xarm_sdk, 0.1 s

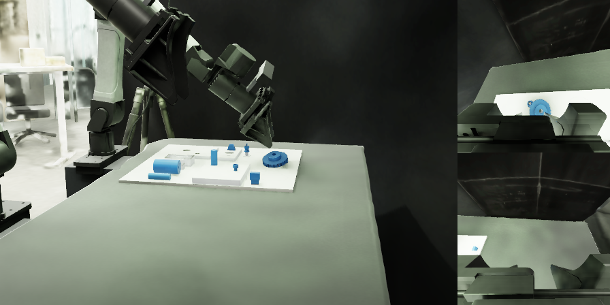R 337 -243 236, 75 2 -66, 3 -100 1, 73. L 425 266 70, 78 18 -59, 3 -97 -26, 48. Camera 558 -1025 333, -17 96 -22, 98 18 0
right.set_servo_cartesian([336.6, -242.9, 236.4, 178.9, -48.9, 2.7])
right.set_gripper_position(841)
left.set_servo_cartesian([424.8, 265.9, 69.7, -156.4, -49.5, -16.8])
left.set_gripper_position(557)

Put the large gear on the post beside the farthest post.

left.set_servo_cartesian([415.6, 259.2, 63.8, -152.5, -48.7, -20.5])
left.set_gripper_position(563)
